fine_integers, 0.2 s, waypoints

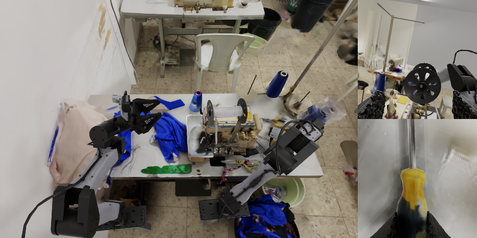R 267 -560 17, 28 6 -96, 81 -54 20, 25. L 271 14 410, 15 -94 31, -98 -9 19, 61. Camera -101 -34 946, 52 -3 -85, -9 -100 -2
26664,-56029,1717,26565,14566,4168,2484,27103,1365,41039,11235,-7760,13013,6135

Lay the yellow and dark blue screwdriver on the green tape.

25598,-57266,2721,26735,14695,4306,0,27096,1353,41017,11269,-7763,12918,6030
